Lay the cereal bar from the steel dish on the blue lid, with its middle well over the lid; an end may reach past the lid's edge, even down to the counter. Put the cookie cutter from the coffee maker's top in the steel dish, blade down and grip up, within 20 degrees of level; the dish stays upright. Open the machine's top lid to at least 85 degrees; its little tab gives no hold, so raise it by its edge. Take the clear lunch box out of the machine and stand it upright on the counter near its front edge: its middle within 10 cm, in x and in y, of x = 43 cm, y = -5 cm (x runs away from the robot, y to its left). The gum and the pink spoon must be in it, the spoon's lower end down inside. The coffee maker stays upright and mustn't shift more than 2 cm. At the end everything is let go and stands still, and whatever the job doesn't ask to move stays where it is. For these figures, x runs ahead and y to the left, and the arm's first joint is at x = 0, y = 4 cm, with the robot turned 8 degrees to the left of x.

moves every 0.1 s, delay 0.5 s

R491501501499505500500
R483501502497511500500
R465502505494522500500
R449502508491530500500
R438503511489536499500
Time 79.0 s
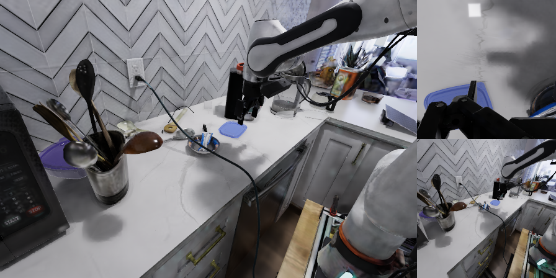C531 R547586429503600508429508430088e613487330

R432505513488539499500
R431506515488540499484
R431505515487540499484
R438504514488536499479
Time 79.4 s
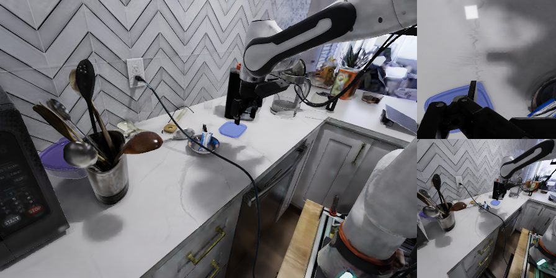C531 R543587429502600506421505439088e610488333

R444502513489533498488
R457500511491525498489
R466498508493519499495
R478497505495512499500
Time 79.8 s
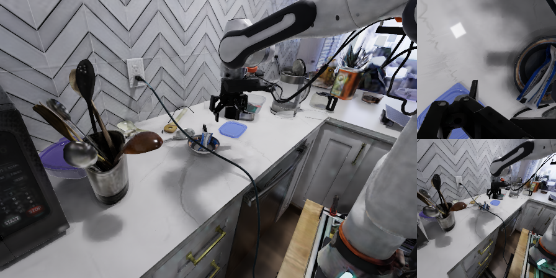C531 R527588430502600496405500468085e599489342

R487495503497507499500
R493495500497504499500
R495495499498503500500
R496495498498503500500
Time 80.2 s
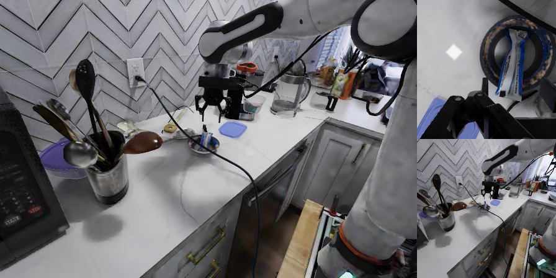C531 R512590433499599486400499501063e588495353

R496496498498502500500
R497496498
R497498499
hold
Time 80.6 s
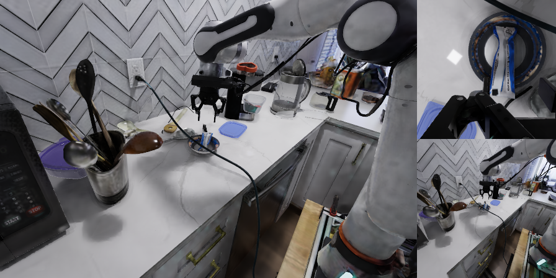C531 R507590435498599485400500509060e584497356

hold
hold
hold
hold
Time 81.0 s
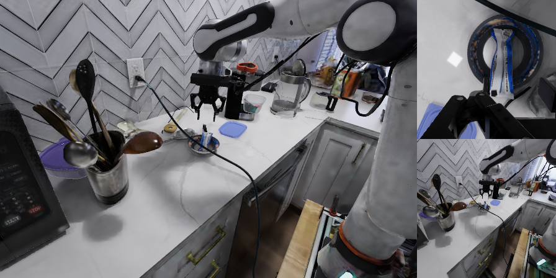C531 R507589435498599483401500511060e584497356

hold
hold
R501508499
R502516497500501500500
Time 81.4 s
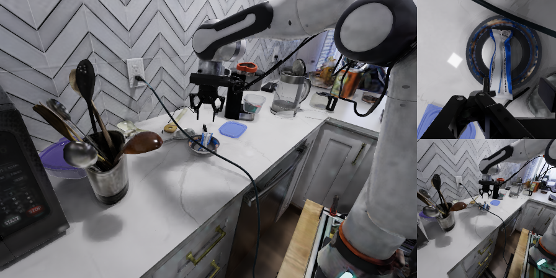C531 R506589435498598483401500511060e584497356

R502530494500502500500
R502543492
R502547492501502501500
R502546492
R501541493
R501537493
R501529494
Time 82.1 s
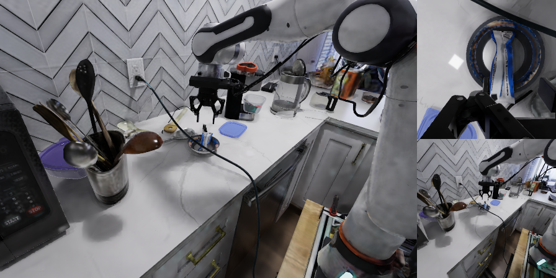C531 R506593434499598482401501512060e583498357

R501523495
R501514496502501501460
R501509498502500501460
R501505498502500502460
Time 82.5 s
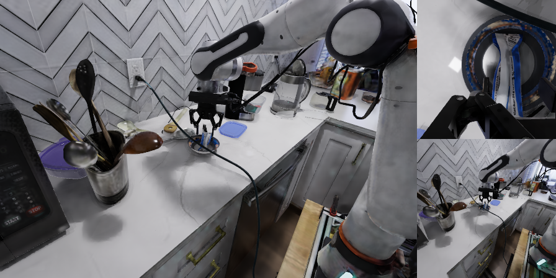C531 R506605432499598481401501513060e581499358

R501504499502500502460
R501503499502500502462
R502503499502500501465
R502503498502500501465
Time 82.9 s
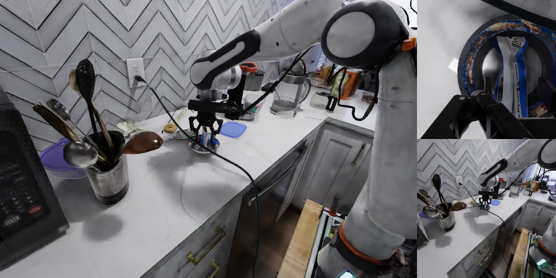C531 R506612431499598481401502514053e580500359

R503503497501500501465
R504497498
R505490499
R507477502
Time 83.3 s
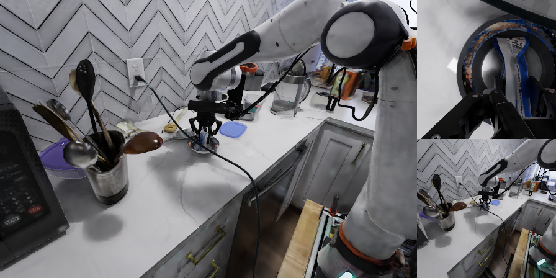C531 R506613431498598481401501514036e580500359

R508463506
R513452511
R517445516
R518449519
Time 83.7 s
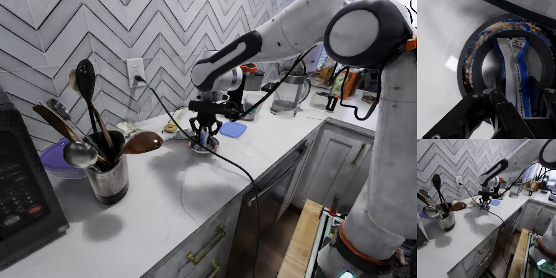C531 R506613431497598483401500514036e581499358

R518456520
R516467517499498498490
R513476514499497497490
R510483510499497497490
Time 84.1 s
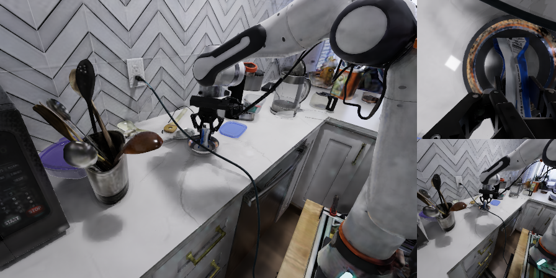C531 R507608431496599483401499515036e582498357

R507487508499497497490
R506489507500497497490
R506490507500497497490
R506490507500497497490
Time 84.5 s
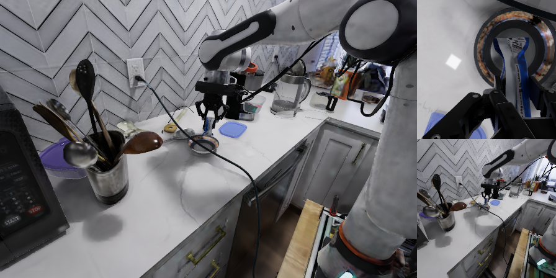C531 R511596436495598483401498517036e586496356

R506490507499498498490
R505492506
R503495505
R502499504
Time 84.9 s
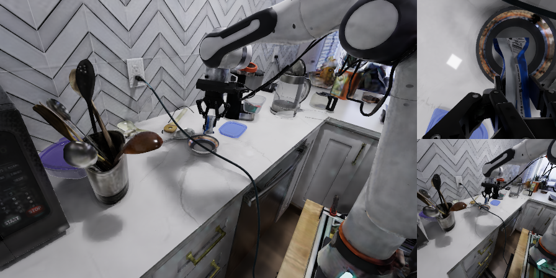C531 R511595436495598483401498516036e586496356

R500502502
R499503501
R499503501
hold
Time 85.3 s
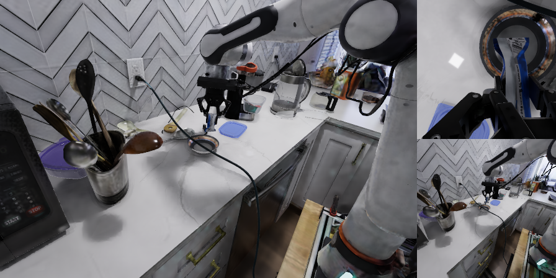C531 R513592437497598483401499515036e586496356

hold
hold
hold
hold
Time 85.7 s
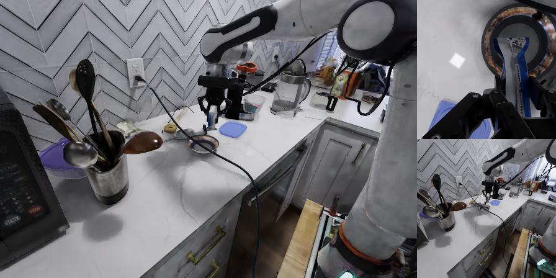C531 R513592438497598482401500514036e586497356

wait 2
R504500503499493499490
R509501508498487499490
R516502518497477498490
R521504526495469497490
R524506532494464497490
R524507535494462497490
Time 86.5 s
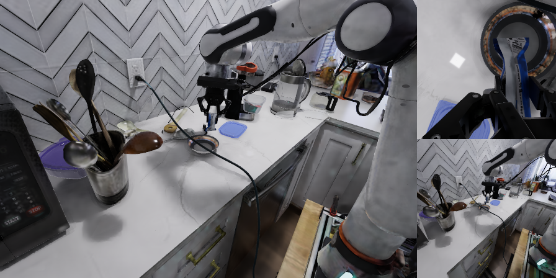C531 R513592438497598482401500514036e585497357

R522507536493461497490
R521507536493460496490
R520506535493460496490
R519506535493460497490
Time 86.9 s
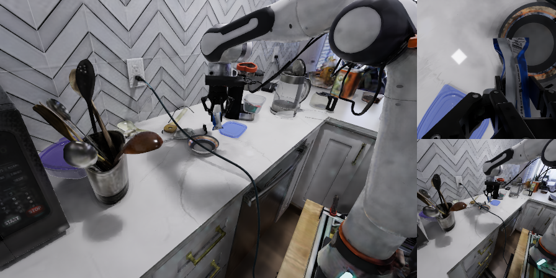C531 R518592441503598480400502495036e584498359

R518507534493460497490
R518508533493460498490
R517519532495468498490
R516528531496477499490
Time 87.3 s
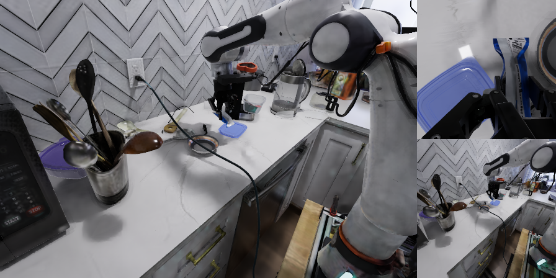C531 R527593450515596476410503456036e581504367

R513536526498486500490
R508541524499492501490
R503538518501496501490
R498534513501498502490
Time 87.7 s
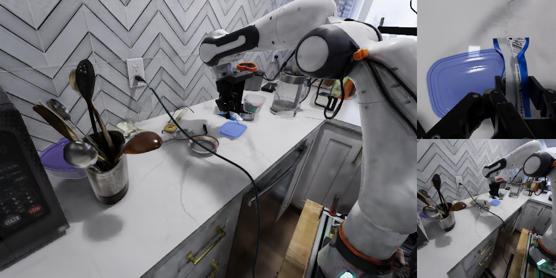C531 R536595460529593479439502421036e578510374

R495526509502498502490
R493521506502498502490
R493514505502498502523
R494510503502499502523
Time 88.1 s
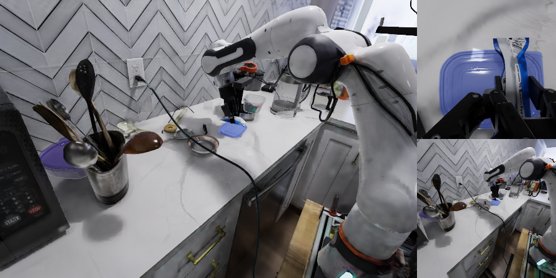C531 R542604466534592480451499413036e577515379

R494506503502499502523
R494505503502499502516
R495505503502499502507
R495505503502499502500
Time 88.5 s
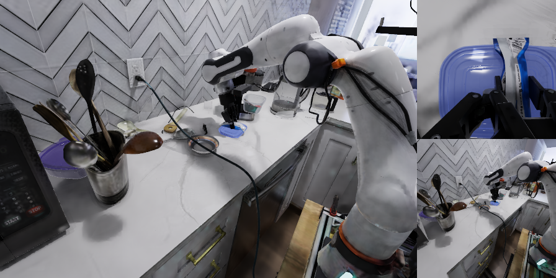C531 R543611468534592480451499413036e576518381

R496505502
R498504500
R500502499
hold
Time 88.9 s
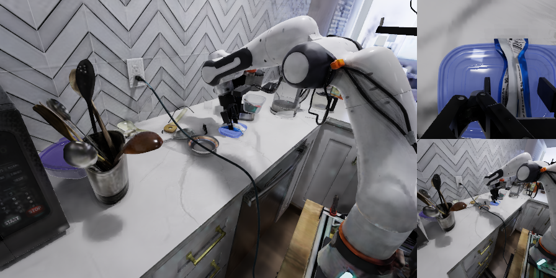C531 R542613469534592480451499413059e576518381

hold
hold
hold
hold
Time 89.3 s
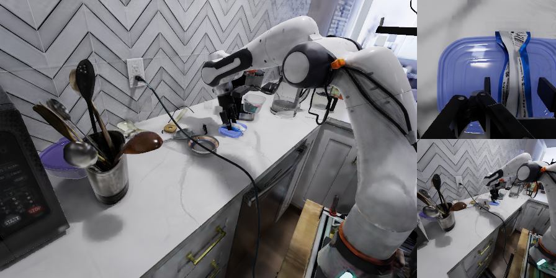C531 R541614469533593481452499412059e576518381

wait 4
R499491500501502501500
R497484500502503502500
R495468500504506504500
R493454499506508505500
R493440491507511508500
R493431483508513509500
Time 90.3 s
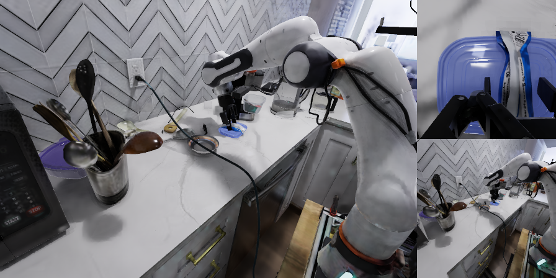C531 R541614470533593482452500412059e576518381

R498427477508514510500
R503427473508514511500
R510429479508514511500
R516431487508514511500
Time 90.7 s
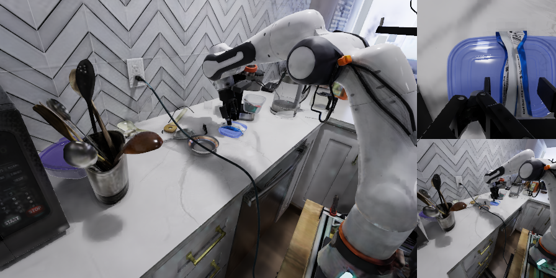C531 R540605471530594486448503414059e578514378

R522434498509514511500
R524436506509514512500
R525439514509514512500
R524440520509514512500
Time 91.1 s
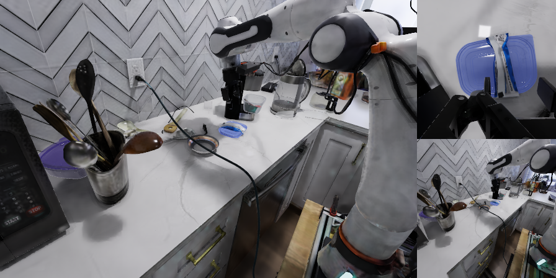C531 R539583468520598493438507422059e585504369

R523445531509515512500
R521448541510515513500
R519457554510515513492
R517465563510515512492
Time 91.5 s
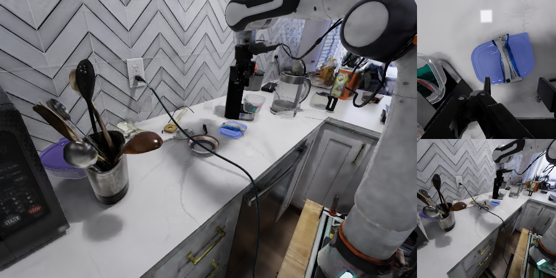C531 R546560467510599502428509432059e593496359

R513477568509513511491
R509487571508512510500
R504494566506510508494
R501498560505508506500
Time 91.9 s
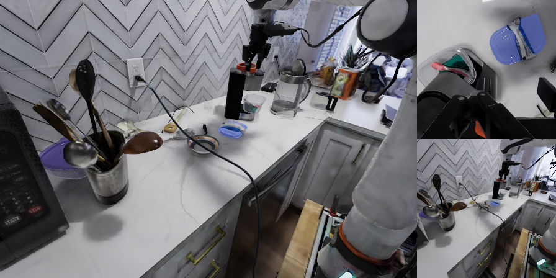C531 R555543475500599513418507444057e598493356

R498498548504506505500
R496498538503504504500
R494498527502502503500
R493498519
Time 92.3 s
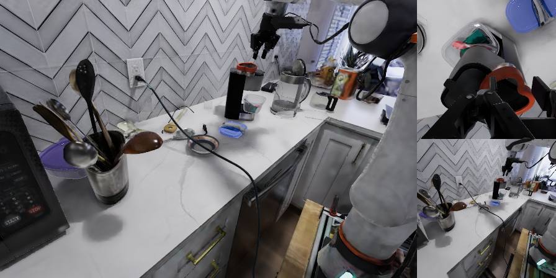C531 R562534488492597522411503455046e599495360

R493498514
R493499512
R494500510
R495500509
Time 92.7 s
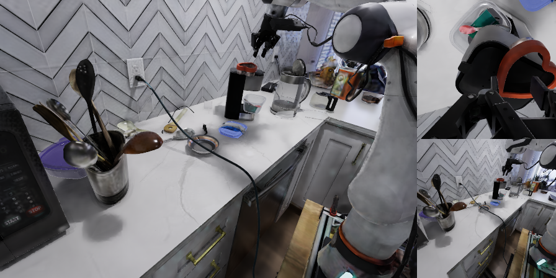C531 R564534501490596527408501462043e597499368

R496498506
R497495502
R498494499
R499495497
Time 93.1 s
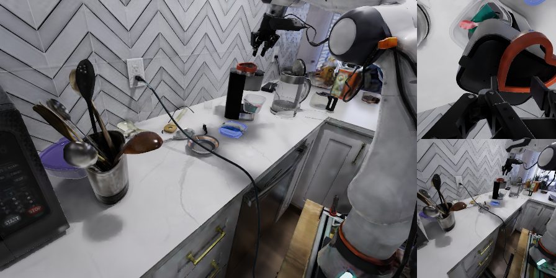C531 R564533503489595528407500463043e597500370

R500497497
R501500498
R501501498
R501502498
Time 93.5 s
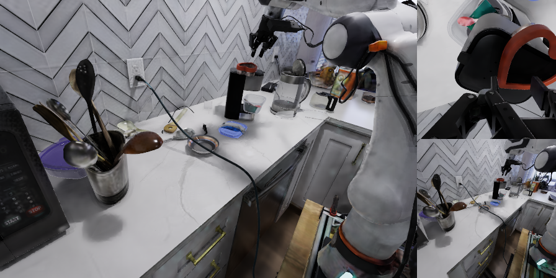C531 R563535506488595528407499463043e596503373

R501501498
R501501498
R500501498
R500501498
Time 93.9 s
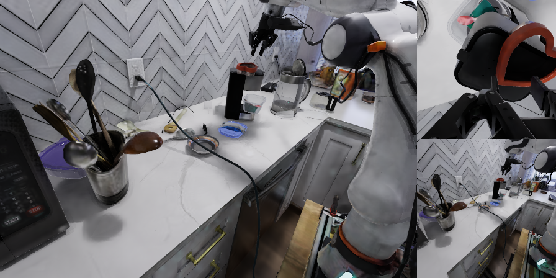C531 R562533506488595529407500463043e595503374

R500501498
R500501498
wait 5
R502506501500502500500
R503514503500505500500
R503522506500507500500
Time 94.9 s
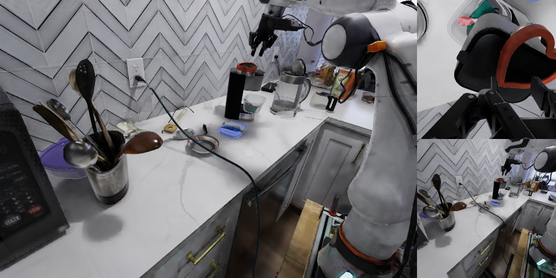C531 R562534506488595528407500463043e595503373

R503528509501508500500
R501529510501507500500
R500529511502506499500
R499522509502504499500
R499517509502504499500
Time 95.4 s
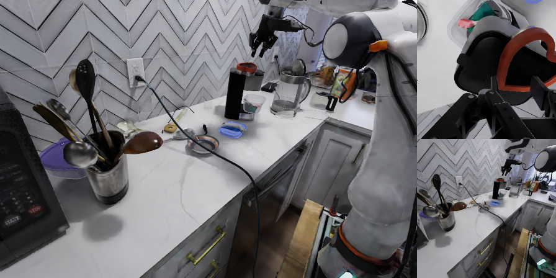C531 R563536505488595527407499463043e596502373

R500510507502503499460
R501505507502503499460
R501502506502503499461
R501500506501503499470
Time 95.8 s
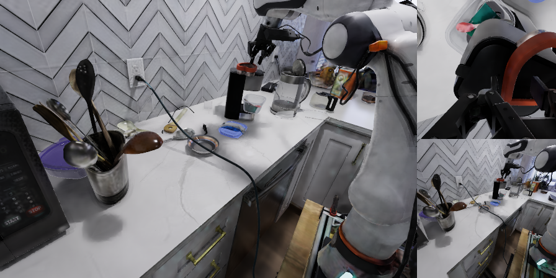C531 R563544507489596527406498467043e595502373

R501499505501503499479
R501499505501503499488
R501499505501503499489
R500499505501502499489
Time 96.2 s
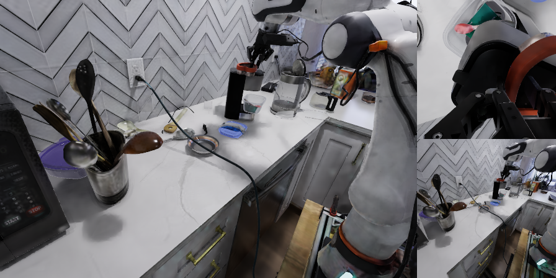C531 R562548508489595528406498467031e595502373

R500492504
R500485503
R501477498
R504473491
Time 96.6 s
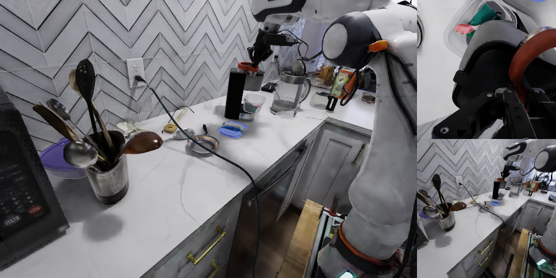C531 R563548508489595528405499468012e595502373

R505477488
R506481485
R505488487
R503493490
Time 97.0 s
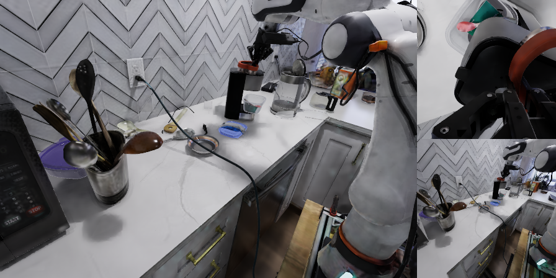C531 R563546509490595530405499470012e595502373

R502497492
R502500493
R502500493
R502500493
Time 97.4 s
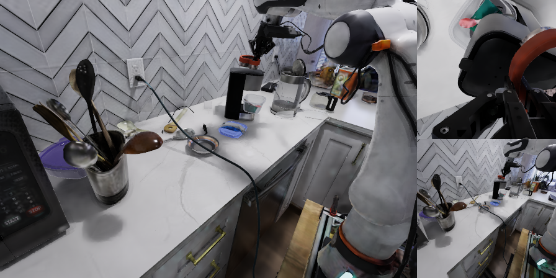C531 R563539507490595531405500470012e595502372

R502499494
R501498496
R501498498
hold
